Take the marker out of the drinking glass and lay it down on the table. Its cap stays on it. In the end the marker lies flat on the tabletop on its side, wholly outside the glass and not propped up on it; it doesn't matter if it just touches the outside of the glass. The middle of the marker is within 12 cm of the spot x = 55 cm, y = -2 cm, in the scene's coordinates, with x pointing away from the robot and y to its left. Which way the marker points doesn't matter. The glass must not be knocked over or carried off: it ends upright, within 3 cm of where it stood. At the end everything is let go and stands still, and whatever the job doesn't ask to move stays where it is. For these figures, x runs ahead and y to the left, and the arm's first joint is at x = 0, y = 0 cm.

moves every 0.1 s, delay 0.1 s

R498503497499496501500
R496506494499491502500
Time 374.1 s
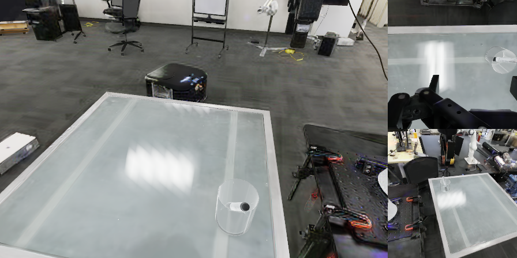C537 R542531355502600496479497402088e657447333

R492511488498483503500
R489516483496476505500
R486520479495470506500
R485523476494467506500
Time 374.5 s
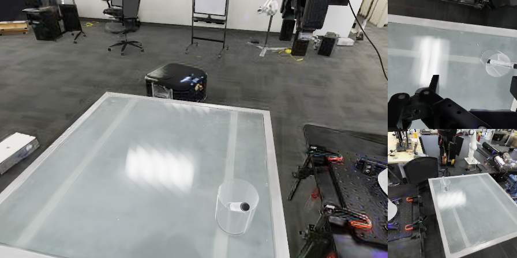C537 R540534352500600496495496400088e657447335

R485524475493464507500
R484525474493463507500
R484525474493463507500
R484526474493463507500
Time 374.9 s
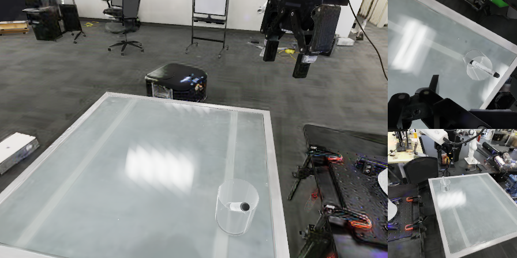C537 R536541344497599490531492405088e654446339

R484526475493463507500
R484526475494462508500
R484526476494462508500
R484527476494462508500
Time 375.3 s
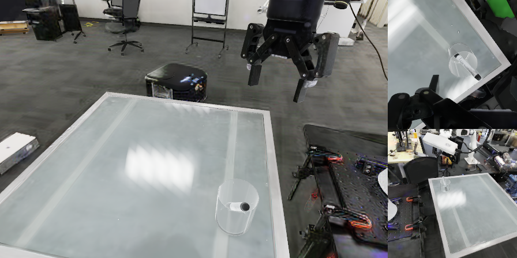C537 R532549336495598483565490424088e648445343

R485527476493463507500
R485528477493463507500
R485529478494463507500
R484529478494463508500
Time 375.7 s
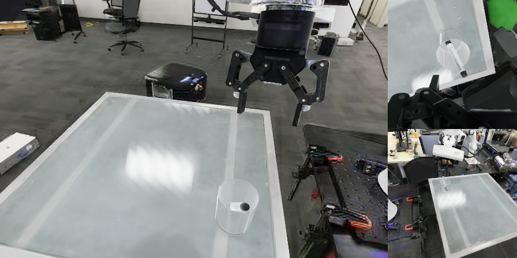C537 R529557329497597476589491455088e640443345

R483529479494462508500
R483529479494462508500
R482532480495470506500
R480535479497478505500
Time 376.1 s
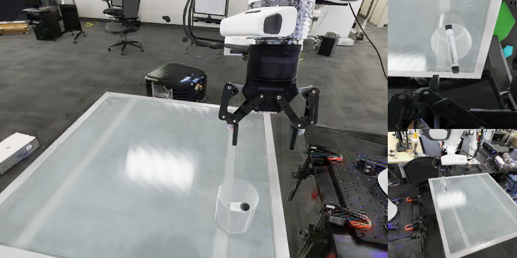C537 R527567322501595469600496491088e629443344

R482536481498487503500
R484536483499493502500
R486529488499496502500
R488522492
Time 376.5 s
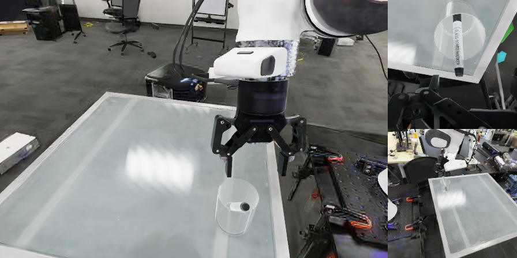C537 R525578316503595468600498505088e618444340

R489512495
R490504497
R490498497
R490496497
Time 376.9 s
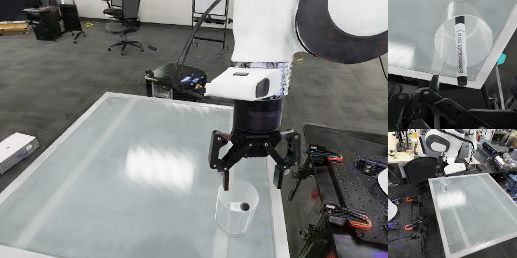C537 R525583315503595468600498506088e613445338

R491496497
R493497498
R496499499
hold
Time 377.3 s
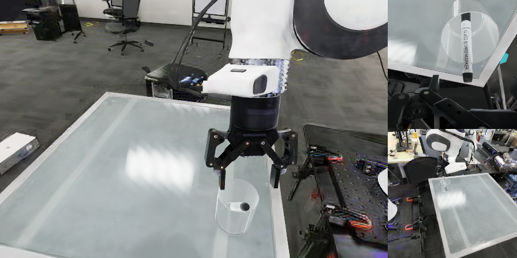C537 R523582314502594467600500506088e612445338

hold
hold
hold
hold
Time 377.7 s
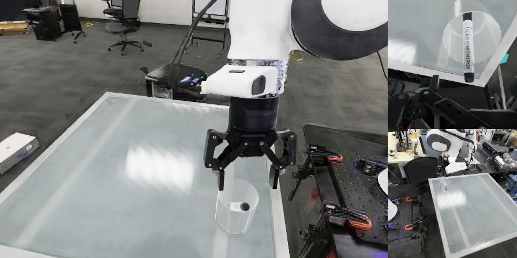C537 R522582314502594467600500506088e612445337

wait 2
R500506499500500500460
R499510497500499500460
R499514497500499500463
R499515497501499500473
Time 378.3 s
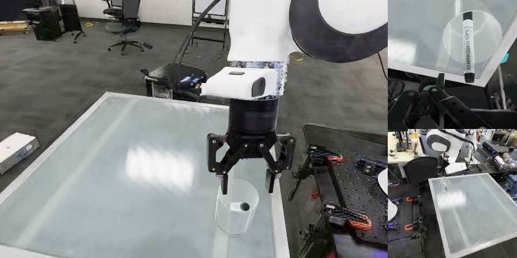C537 R522583313502594467600500507071e611445337

R498514497501499500484
R498512497501499500494
R497510497
R497510497
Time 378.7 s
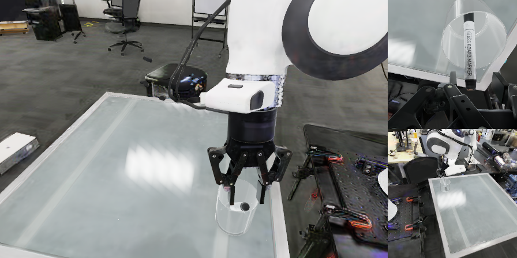C537 R522587312503594467600500508049e608446335

R497508497
R498505498
R498503499
hold
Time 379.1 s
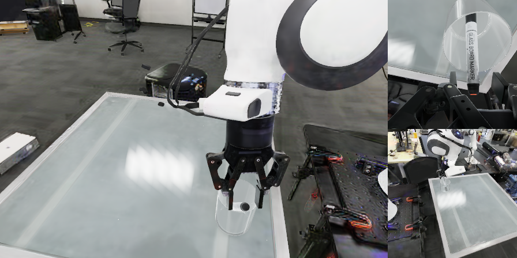C537 R522589312503594467600500508049e606447334

hold
hold
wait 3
R501500499500499500460
R501500499500499500460
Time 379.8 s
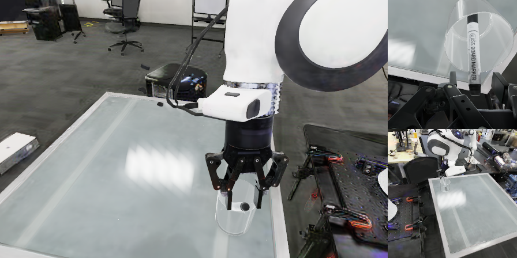C537 R521589312502595467600500508048e605447334

R501500500500499500460
R500500500500500500464
R500500501500500500474
R500500501500500500484
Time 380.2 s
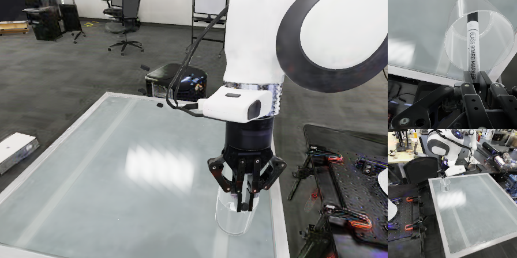C537 R522589311503595468600500509016e605447334

R500500501500500500486
R500500501500500500486
R500492497500500500486
R500484493
R501468487
R503452481
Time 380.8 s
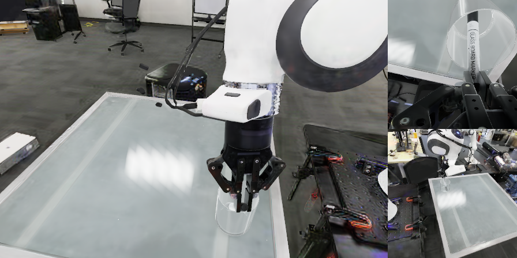C537 R521588311502595468600501509015e606446334

R505433477503503498490
R507420475506505498490
R498422493514509497490
R490428512519513496490
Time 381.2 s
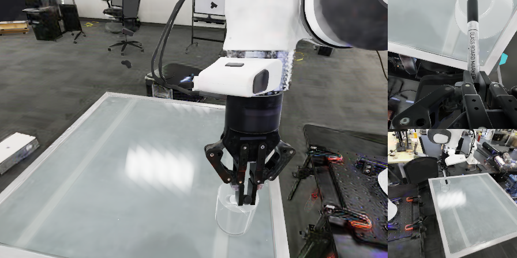C537 R519573304502596471600500508015e614444337

R480460538524515495490
R472490558526517494490
R470519568528518493490
R468537569528518492490
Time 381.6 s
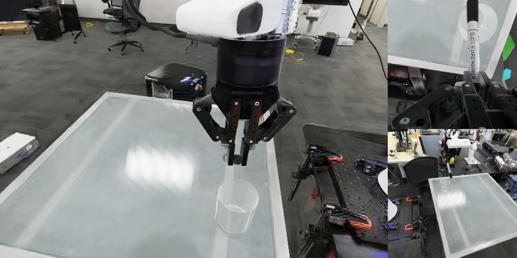C537 R513559313502600491600498496015e618444338

R468547565529517492490
R467551562529517493490
R468552559529517493490
R468552559529517494490
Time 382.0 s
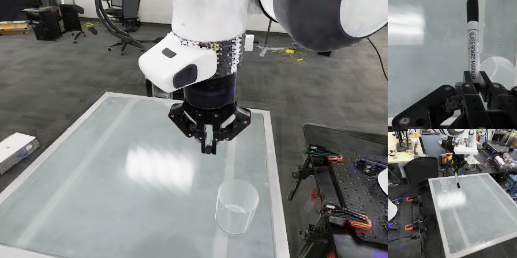C537 R505573332509598517598495480015e602448333

R469554557529517494490
R470556555530517495490
R473554548525513496490
R475552540519510498490
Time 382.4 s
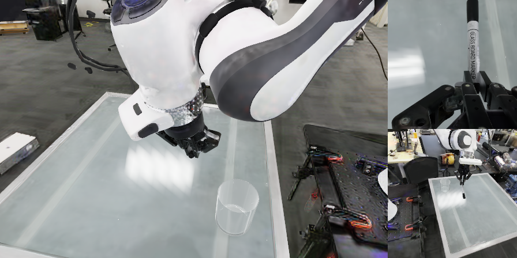C537 R499590348519590539593496465015e583459327

R479544530513506499490
R483536523509504500490
R486525516506503502490
R489517511504502503490
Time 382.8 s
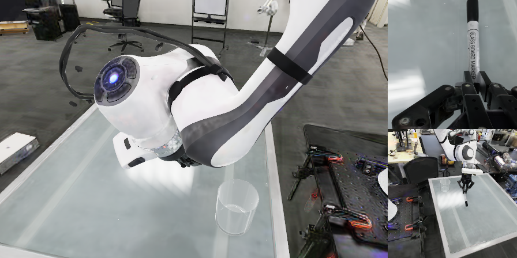C537 R495605355524585547592496460015e571471324

R491508508503502503490
R493501506503502503490
R494497505503502503490
R495496505503502502490
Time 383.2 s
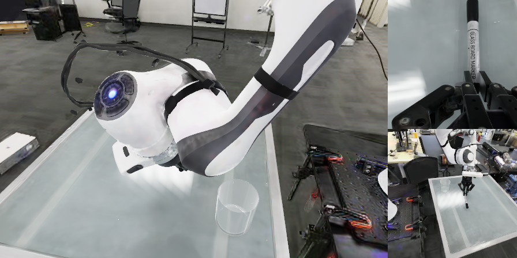C537 R494609357524585548591497460015e568474323

R496497505503502502490
R497497505503502502490
R498498504502502501490
R499499502
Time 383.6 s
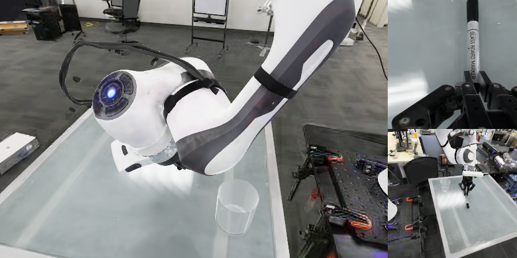C537 R493608358523584549591499459015e568474323

hold
hold
hold
hold
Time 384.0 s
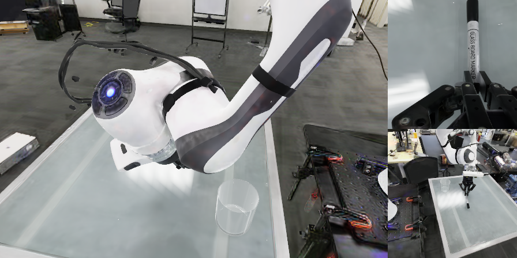C537 R492608358523584549591500458015e568474324

hold
hold
hold
hold
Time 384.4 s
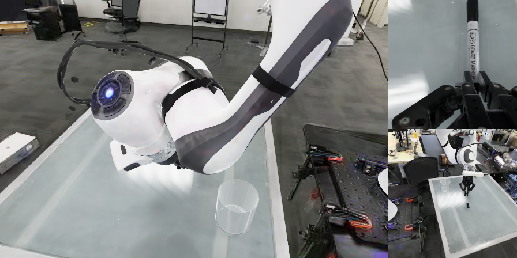C537 R492608358523584549591500458015e567475324

R500503500
R500506500
R500508500
R499510500
R499511500
R498510499
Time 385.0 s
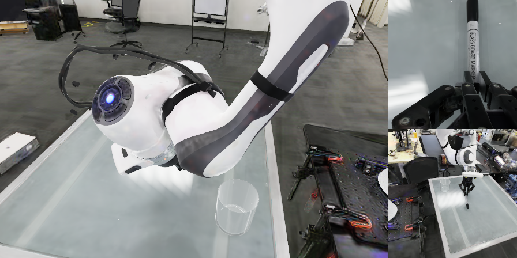C537 R493610358524583550591499458015e567476324

R497511499
R497511499
R496511499
R496511499
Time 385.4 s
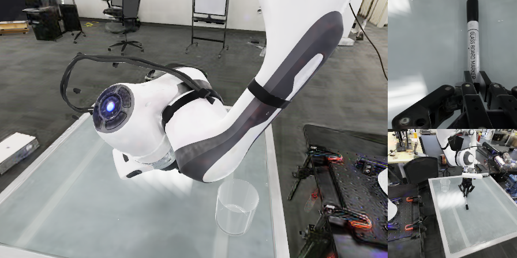C537 R493612358525583550590498457015e566477324

R496513499
R497514499
R497516499
R500500500500500500490
